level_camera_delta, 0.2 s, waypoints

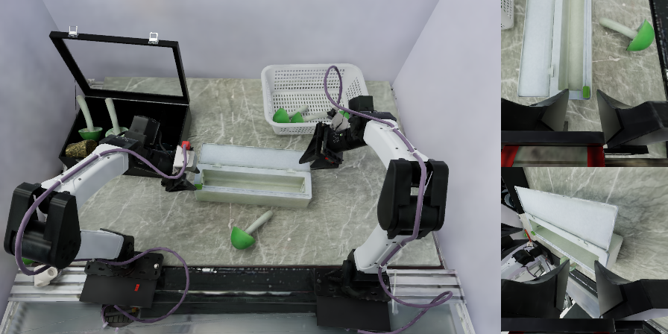R 185 810 484, -62 76 20, 76 64 -6, 41. L -135 816 428, 84 54 0, -6 9 -99, 48. Camera 939, 2 87 50, 100 -2 0

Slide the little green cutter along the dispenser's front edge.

R498506497499499503501 L502515498497501501501
